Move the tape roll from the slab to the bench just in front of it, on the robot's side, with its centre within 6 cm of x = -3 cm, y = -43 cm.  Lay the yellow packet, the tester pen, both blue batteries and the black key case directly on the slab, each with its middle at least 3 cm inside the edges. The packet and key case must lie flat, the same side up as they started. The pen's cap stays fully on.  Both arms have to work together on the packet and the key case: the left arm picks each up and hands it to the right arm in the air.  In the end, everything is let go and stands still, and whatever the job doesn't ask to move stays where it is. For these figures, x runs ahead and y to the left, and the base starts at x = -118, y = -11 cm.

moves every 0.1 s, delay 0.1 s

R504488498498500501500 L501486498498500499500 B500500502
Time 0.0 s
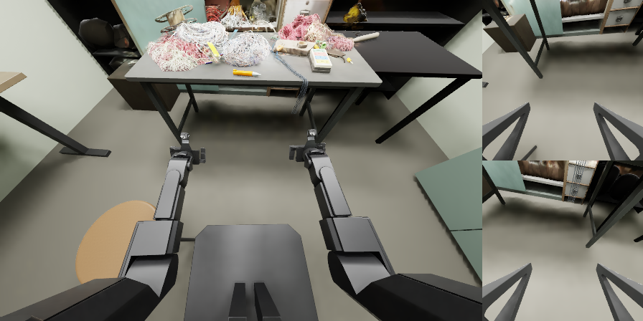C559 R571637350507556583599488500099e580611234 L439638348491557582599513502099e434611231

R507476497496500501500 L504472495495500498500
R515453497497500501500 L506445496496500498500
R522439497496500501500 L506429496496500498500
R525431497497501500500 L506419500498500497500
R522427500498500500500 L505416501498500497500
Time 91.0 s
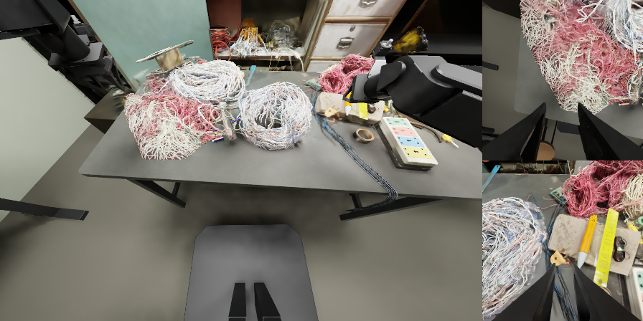C559 R588567354504576565600500495026e635528267 L406552344497599517598499520049e380487266

R467497492497483500500
R474497493497488500500
R472495494498487500500
R463496492497482500500
R473497493498487500500
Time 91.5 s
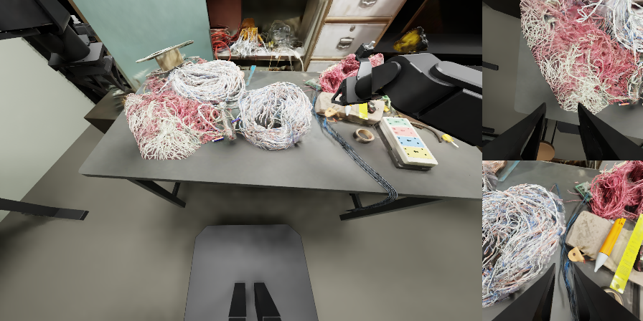C559 R577568351490579560598499517026e634528268 L406552344497599517598499520049e380487266

R471496494498487500500
R466497491497482499500
R473495495499488500500
R475497495498489499500e493504510
R469499492496483498500e491504512
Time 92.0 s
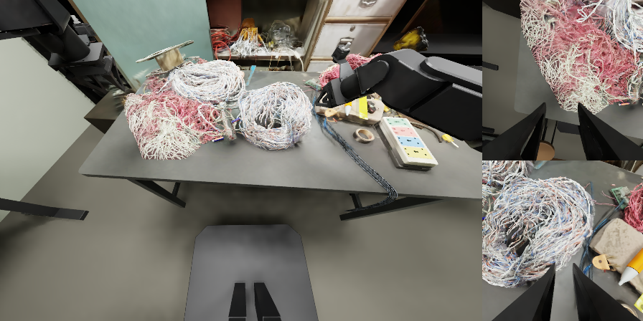C559 R563568348477582552592500540026e631528273 L406552344497599517598499520049e380487266

R475495498499488500500
R478495500499490499500
R475495497498485498500
R479495499499489499500
R477499497498489498500
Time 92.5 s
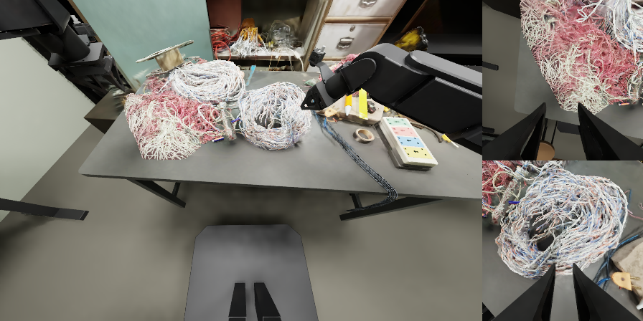C559 R548568345467585541578501563026e627529278 L406552344497599517598499520049e380487266

R474501495497485496500
R478497499499489499500
R476497498499489499500
R474500495497485496500
R479498499498489498500
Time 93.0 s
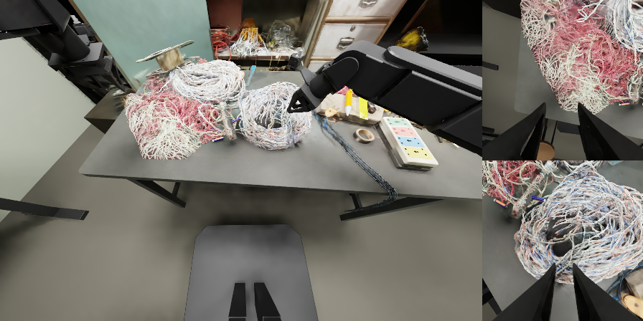C559 R538569342463587531564500577026e622529284 L406552344497599517598499520049e380487266

R475496499499489498500
R474500496498485496500
R479498499499490498500
R475497497499489498500
R474500495499484496500
